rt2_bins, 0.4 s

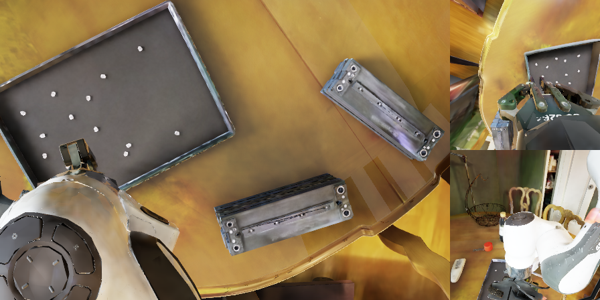R 474 285 43, -2 1 -100, 95 31 -2, 22. Camera 583 223 681, -9 -15 -98, 2 -99 15

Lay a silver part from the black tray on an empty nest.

0 132 129 121 129 128 128 192
